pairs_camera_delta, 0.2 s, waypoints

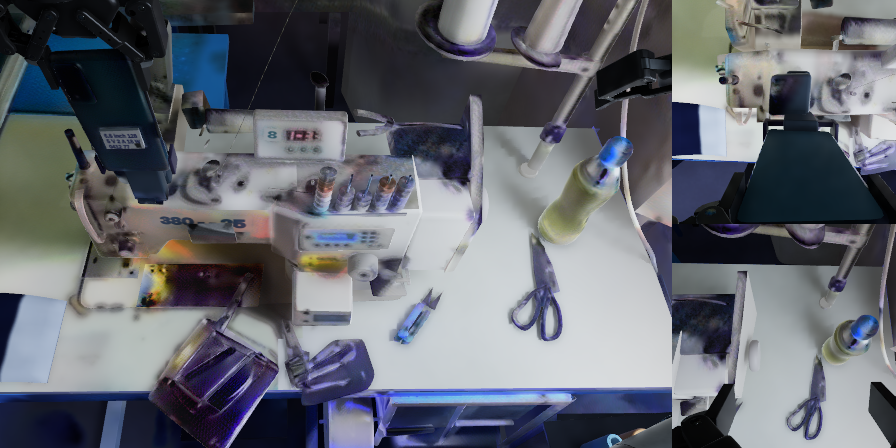R 329 -135 575, -8 8 99, 100 -2 8, 88. L -230 -140 519, -7 51 86, 100 -1 9, 79. Camera 825, 7 -55 -83

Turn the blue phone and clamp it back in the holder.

L: position x=+1 y=-7 z=-11 rotation rx=-0.3 ry=+0.1 rz=-0.1 grip=-40
